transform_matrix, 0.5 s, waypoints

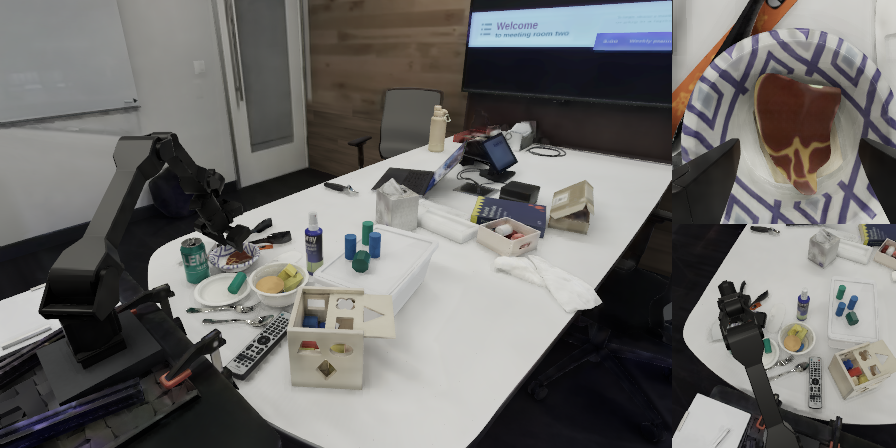R 427 326 68, 37 4 -93, 15 -99 1, 66. Camera -63 -586 617, 64 63 -44, 70 -72 -1
matrix: 0.918 0.145 0.370 0.427 0.139 -0.989 0.043 0.326 0.372 0.012 -0.928 0.068; gripper: 0.066

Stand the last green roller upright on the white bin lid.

matrix: 0.557 0.705 0.440 0.418 0.767 -0.640 0.054 0.319 0.320 0.307 -0.897 0.139; gripper: 0.067
